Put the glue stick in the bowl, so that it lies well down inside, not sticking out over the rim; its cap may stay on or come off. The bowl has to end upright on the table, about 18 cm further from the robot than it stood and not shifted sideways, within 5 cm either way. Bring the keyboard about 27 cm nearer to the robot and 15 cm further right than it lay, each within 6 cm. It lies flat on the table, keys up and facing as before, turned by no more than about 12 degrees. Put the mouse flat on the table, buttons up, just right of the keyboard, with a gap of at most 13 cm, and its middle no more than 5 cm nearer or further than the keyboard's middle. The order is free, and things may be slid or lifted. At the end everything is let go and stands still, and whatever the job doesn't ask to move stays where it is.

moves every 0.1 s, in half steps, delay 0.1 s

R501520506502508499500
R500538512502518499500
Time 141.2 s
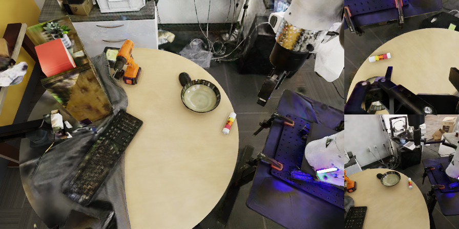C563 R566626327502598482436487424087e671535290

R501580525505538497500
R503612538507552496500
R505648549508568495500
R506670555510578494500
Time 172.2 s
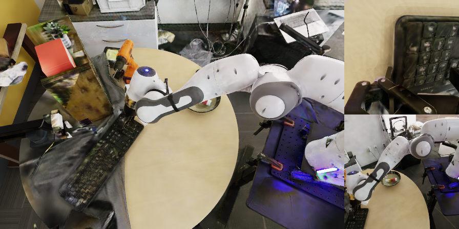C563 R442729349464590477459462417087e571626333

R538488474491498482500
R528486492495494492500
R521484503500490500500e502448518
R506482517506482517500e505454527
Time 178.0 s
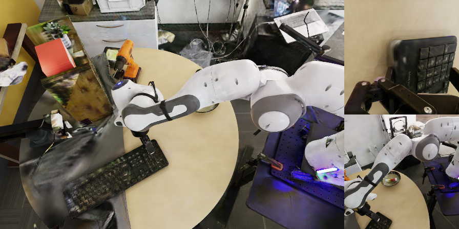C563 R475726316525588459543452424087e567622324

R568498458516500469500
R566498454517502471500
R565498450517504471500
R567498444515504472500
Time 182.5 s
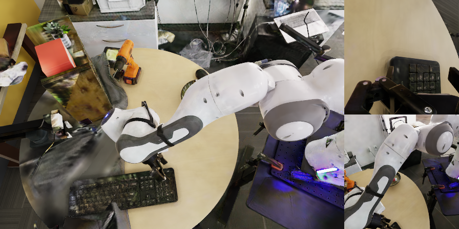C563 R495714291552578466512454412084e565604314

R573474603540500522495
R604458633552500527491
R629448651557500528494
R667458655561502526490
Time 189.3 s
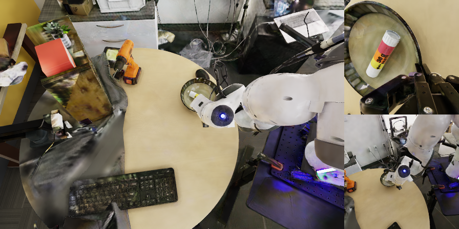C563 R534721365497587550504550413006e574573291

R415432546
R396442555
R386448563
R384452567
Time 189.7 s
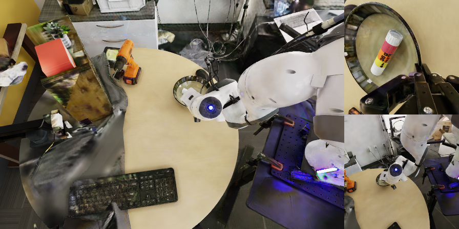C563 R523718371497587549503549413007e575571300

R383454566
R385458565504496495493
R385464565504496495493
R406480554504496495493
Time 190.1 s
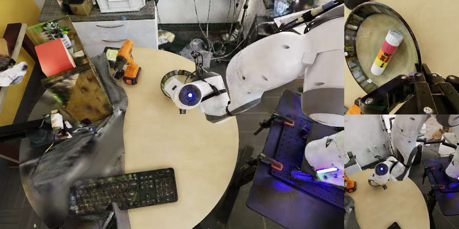C563 R508716379496588548503548412007e574573311

R426494544507496496493
R454508528507496496493
R473516517506496494493
R482516509506496494493
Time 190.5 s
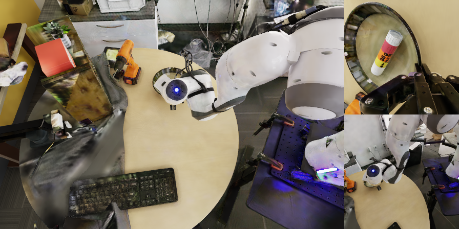C563 R498719385496588548503548412007e572580317

R488514507506498494493
R492512505504498495493
R498514504504498495493
R499514503504498495493
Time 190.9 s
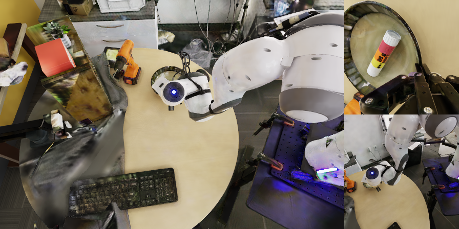C563 R496721385496587549503549413006e570583317

R501514502504498495493
R503512501504498495537
R504512502504498495537
R503510501504498495535
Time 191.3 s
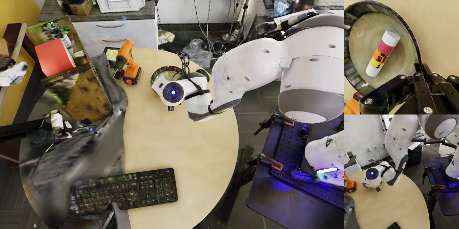C563 R496722386496587549503549413013e570584317

R502504499502498496526
R496492498503498498517
R494484499502498499507
R497482499
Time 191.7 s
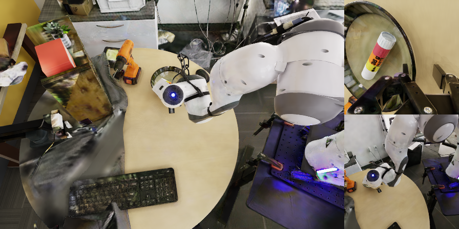C563 R496725386497587549504549413044e569586317

R503484501
R508488502
R508490502
R509492499
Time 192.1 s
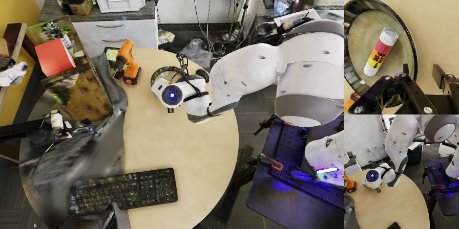C563 R495723386496587550505550414043e569586316

R508494497
R507496496
R508498495
R507500496
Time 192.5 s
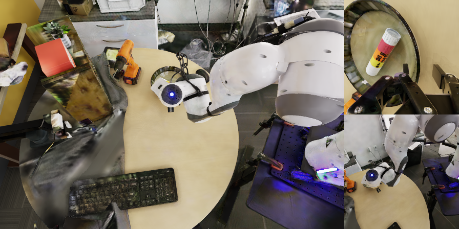C563 R496722386497586550505550414043e569585316

R504502495
R502502496
R500502496
R498502497
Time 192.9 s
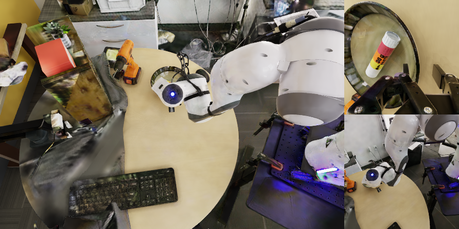C563 R497722386497587550505550414043e570585316

R496500498
hold
hold
hold
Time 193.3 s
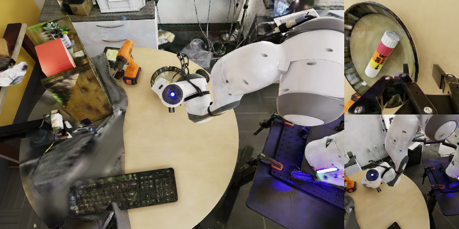C563 R497722386497587550505550413043e570584316

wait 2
R500482488
R500462477
R498438454
R497418434
R485430403501498502508
R473450380499496506508
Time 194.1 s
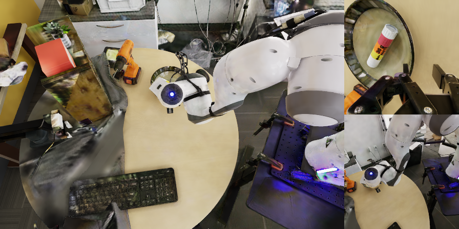C563 R494715380495587549506549413044e571579313

R458476357498496508513
R449492346499496510508
R442500343497496511513
R436502344498496513507
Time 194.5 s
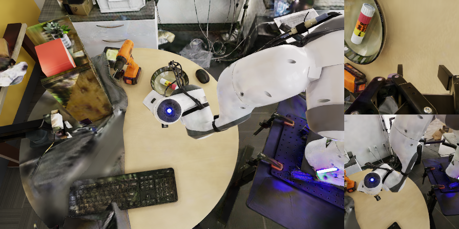C563 R486710357489588547508548413060e573574303

R431500347498496513512
R423498350500496514507
R417500351501496516516
R413504352501496516510
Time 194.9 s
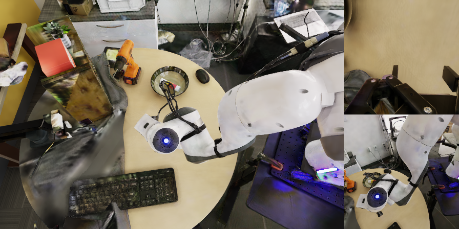C563 R477709331481588543510545411073e573574293

R408514352501496516511
R405522352502496515500
R404530353502494515500
R403536351501494516500
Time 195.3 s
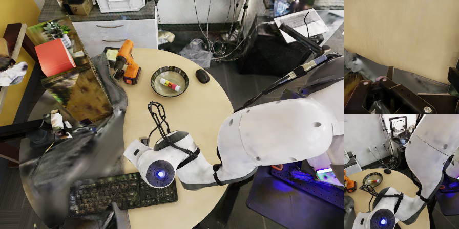C563 R467708307473588540511544411084e573578284

R400540350501494516500
R399542349502494518500
R396542348502494518500
R397542345502494518500
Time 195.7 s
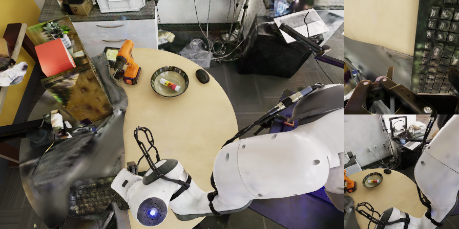C563 R456710283466586537513543411084e572587276

R404540360501496516500
R411540376501496516500
R427548416501498513500
R441556450501500513500
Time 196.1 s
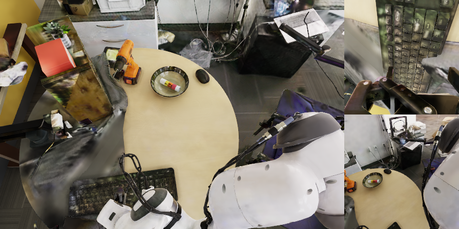C563 R446713262460585534514543411084e571601271

R456568485502500511500
R466576509501500509500
R474570519501502506500
R478558518501502506500
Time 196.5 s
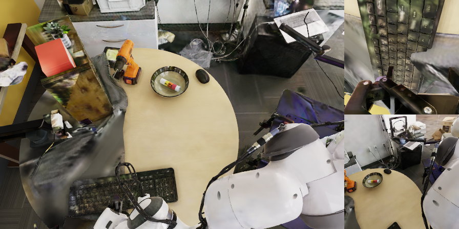C563 R442720259458584534514543411084e570613271

R480546510
R483538503
R487528498
R489522497
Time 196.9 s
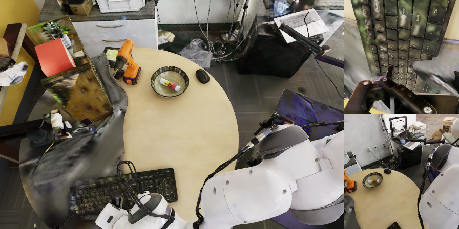C563 R440725261457584534513543411084e569620274

R492518498
R493516497
R494516499
R494518499
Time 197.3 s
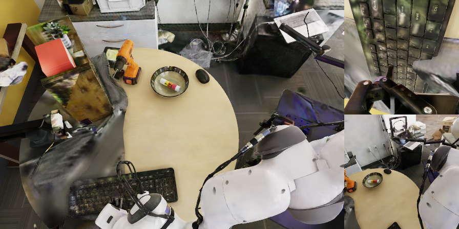C563 R440725261457583534513543411084e569622274

R493514497
R491506496
R490496495
R491490496
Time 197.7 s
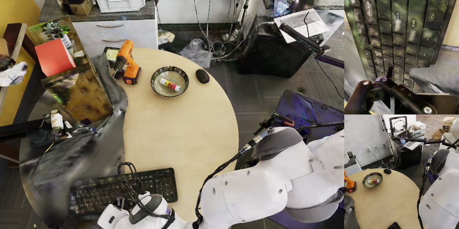C563 R440728261457583535513544411084e570625275

R494490499
R498494501
hold
hold
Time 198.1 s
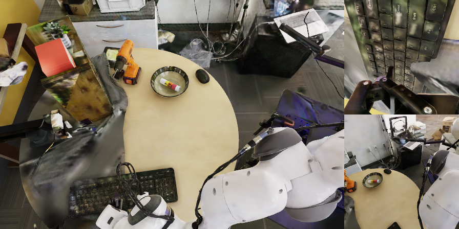C563 R439727261455582535513544411084e570626275

hold
hold
hold
hold
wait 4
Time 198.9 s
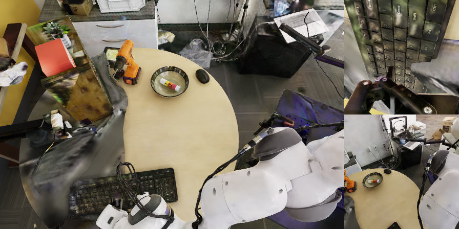C563 R439727261455582535512544411084e570626275

hold
R501496497
R501496497
R501496497
R500496500
R500496500
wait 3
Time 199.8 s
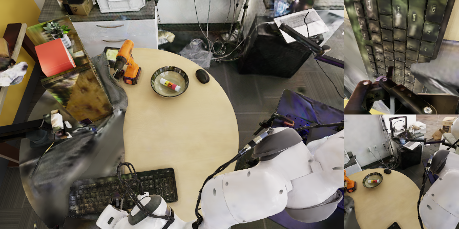C563 R439727261455582535512544411084e570626275

hold
hold
hold
hold
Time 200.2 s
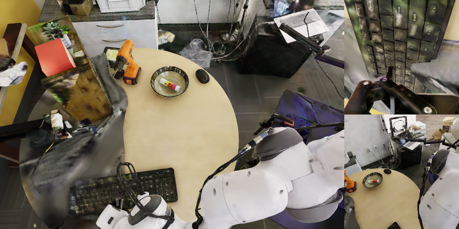C563 R439727261456583535512544411084e570625275

R498500513
R497498525501500497500
R496498531
R494498532500500496500
R496498535500504496500
R500500538499506494500
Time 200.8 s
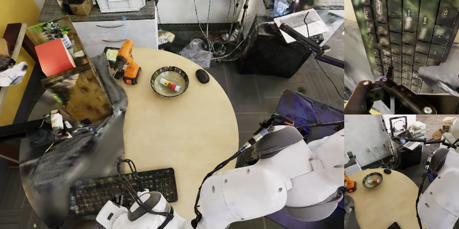C563 R439727265457583536511545411084e569624275

R505500546499510491500
R509500553499516491500
R515500566500520488500
R518500578500524488500
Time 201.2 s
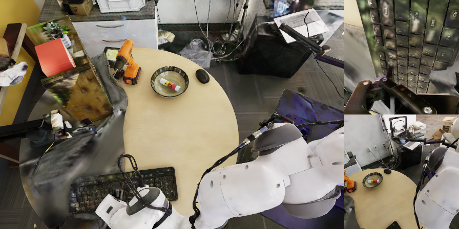C563 R439727270460583538507544411084e569624277

R519500584500526488500
R522500585500528488500
R523500590498528489500
R524502591498530489500
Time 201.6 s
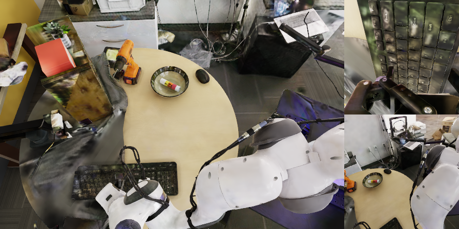C563 R442727280469585543498544410084e568623280

R524502588499528491500
R524502584499528491500
R522500578497526492500
R523500575497526492500
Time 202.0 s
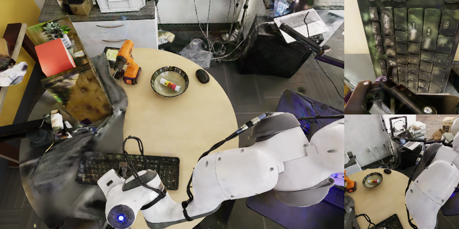C563 R445727292477586546488544411084e567622283

R520498563499522494500
R518496552499520494500
R513490513500514496500
R510484478500510496500
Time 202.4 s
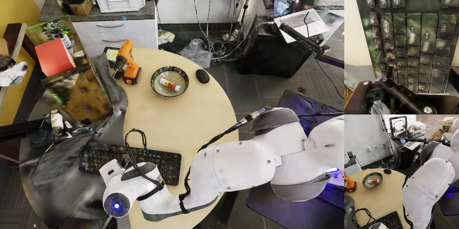C563 R447727299484587547480544412084e566621285

R527486460498504485500
R546490448494498475500
R545500455492496476500
R539506471492494479500
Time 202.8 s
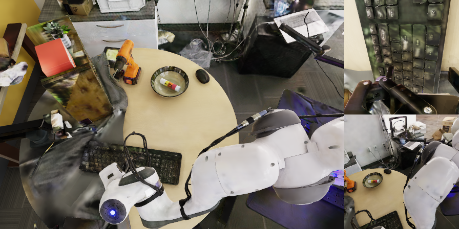C563 R451725295490587548481546413084e566620283

R527514490493496485500
R518518503494498490500
R511514503495498492500
R506510501494498494500
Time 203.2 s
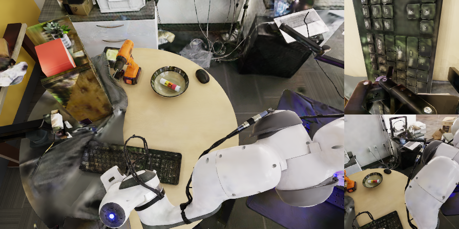C563 R455727293494588547484546413084e566619282

R503506501494498494500
R502506499494498494500
R502506499495498496500
R502506499495498496500
R499504498495498496500
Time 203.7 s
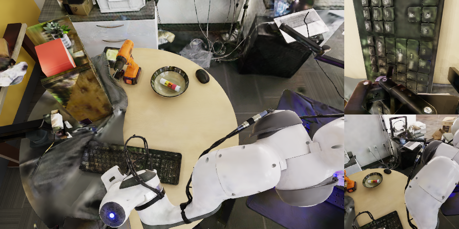C563 R456727293495588547485546412084e566619283

hold
R496500498
R494500499
R496502498
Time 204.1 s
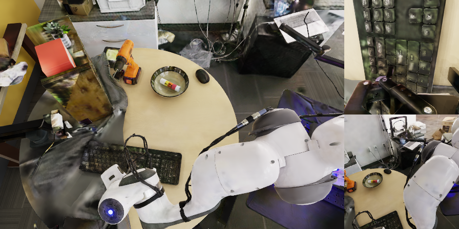C563 R456727293497589545487544411084e566619284

R496504498
R497506499
R497506499
R498506501
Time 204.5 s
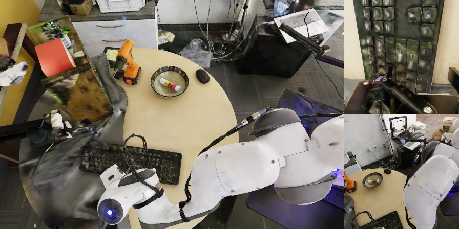C563 R456727293497589545487544411084e566619284

R498504501
hold
hold
R498498504
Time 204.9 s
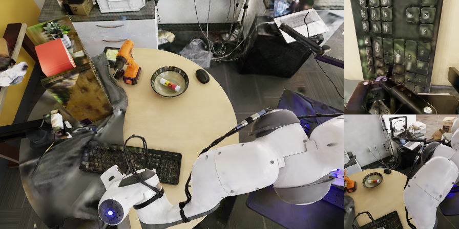C563 R456728293497589545487544411084e566620284

R499498503
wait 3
R505500516501502497500
R510500527500502496500
R511502533499502494500
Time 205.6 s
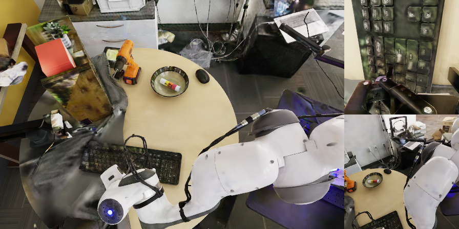C563 R456728294497589545486544411084e566621284

R509502534499502494500
R512500530497502492500
R513500525497500492500
R519498526497498488500
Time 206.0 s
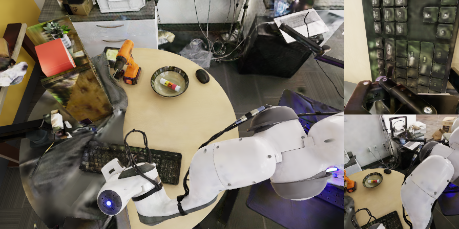C563 R457728299500589545486544411084e566621286

R523498533498494485500
R531496549498492478500
R536494562498492473500
R539492570496490472500
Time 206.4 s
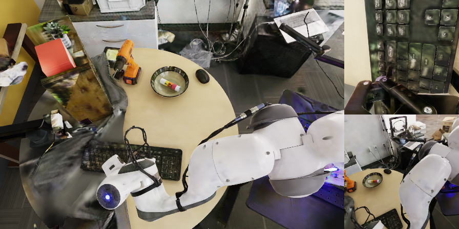C563 R459729303505589544492545411084e565621288

R536490577496488472500
R532490579498484473500
R530488583499482475500
R525488586501480476500
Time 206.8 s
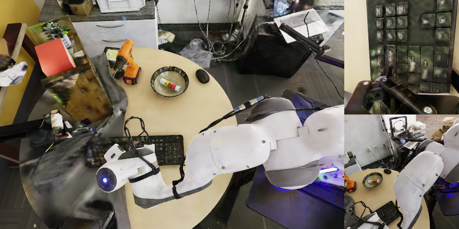C563 R464729314514589544503544410084e565621293

R521486591502478477500
R517486588505478481500
R512486587507480484500
R510482569509482488500
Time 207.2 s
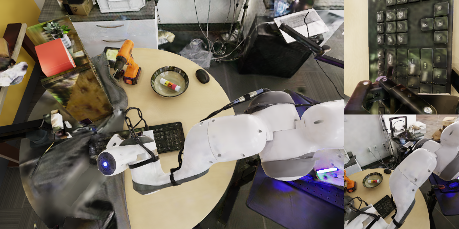C563 R468729325519588544516542410084e564621297

R508478554508484490500
R509456522507488493500
R511434498508492495500
R510422494507494496500
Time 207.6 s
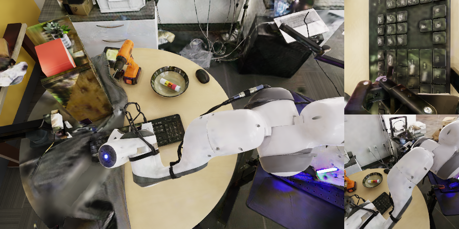C563 R468728331520587546522541412084e564620299

R507414493505496497500
R500426504494498501500
R496448512480498505500
R483472522460500511500
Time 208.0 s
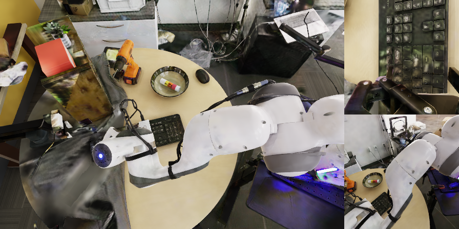C563 R466718330519587546523541412084e564613299

R467490523441500518500
R450496529425504530500
R433496532417506540500
R425492530414508551500
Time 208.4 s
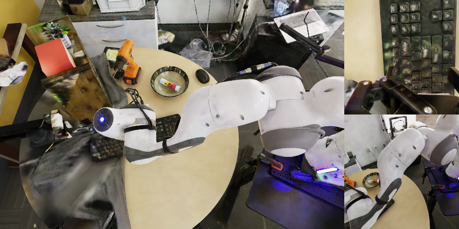C563 R461717335512597520519517403084e564609310

R418488527415508557500
R417490518421508563500
R417496514426506567500
R425502509441506565500
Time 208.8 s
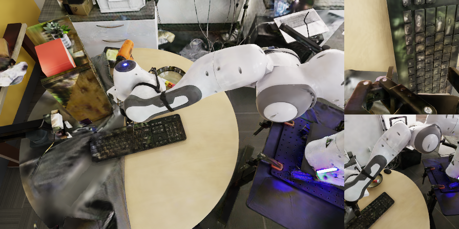C563 R450716342485596476515478403084e568611329

R430502506451506561500
R442500501467506549500
R452498495478504537500
R460494489490502525500
